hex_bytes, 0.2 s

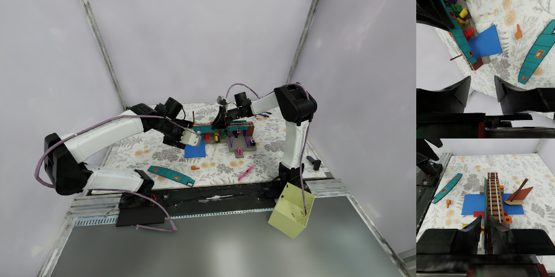R 27 586 723, -96 26 -8, -8 1 100, 20. L -127 523 575, 38 80 46, -31 58 -75, 62. Camera 707, 0 69 73, 100 0 0

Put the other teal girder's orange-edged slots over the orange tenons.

82B7FC7F2800800800C2A7EF8118097F87FF79645C
